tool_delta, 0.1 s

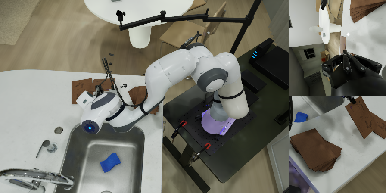R -223 885 608, -7 53 85, 2 85 -53, 2. Camera 1039, 0 84 55, 100 -1 0

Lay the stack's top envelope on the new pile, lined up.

R454494515504496496498
